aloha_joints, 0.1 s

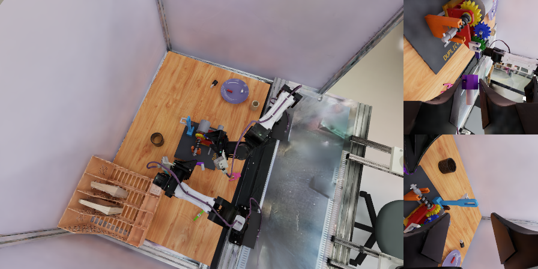R joints 69 91 85 -28 50 -40, 279 11 301, 91 22 -36, 41 -30 86, 72. L joints -8 111 87 -56 61 -6, 329 107 164, -4 -88 -47, -11 -47 88, 25. Camera 214 303 1349, 10 -28 -95, -94 -34 0
[-0.140, 1.938, 1.525, -0.986, 1.069, -0.099, 0.29, 1.207, 1.582, 1.488, -0.492, 0.876, -0.691, 0.85]

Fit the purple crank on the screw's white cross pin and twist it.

[-0.160, 2.016, 1.580, -1.071, 1.088, 0.225, 0.00, 1.048, 1.541, 1.522, -0.657, 0.532, -0.832, 0.87]
